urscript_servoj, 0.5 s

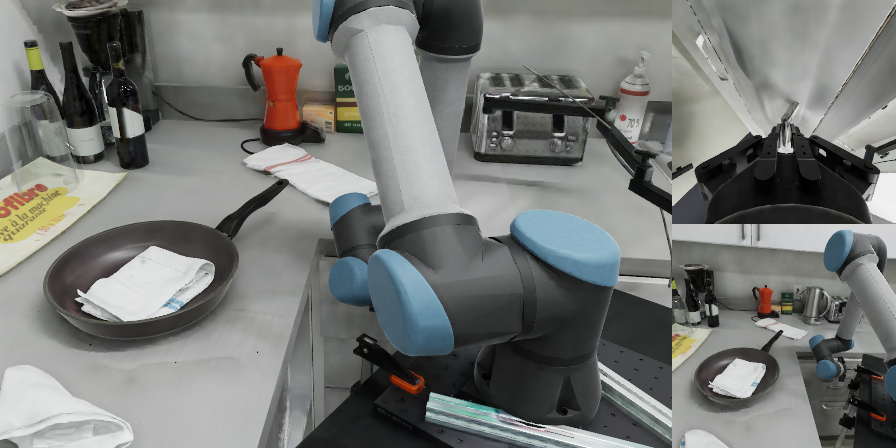R joints -219 -38 122 -29 -214 113, 249 -293 -71, -27 -85 -45, 31 -52 79, 13. Camera -146 604 613, 53 -69 -49, -79 -61 0
servoj([-3.8220, -0.6639, 2.1207, -0.5006, -3.7323, 1.9639])
rq_move(215)

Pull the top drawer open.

servoj([-3.8210, -0.6805, 2.1044, -0.2691, -3.7804, 2.0115])
rq_move(255)
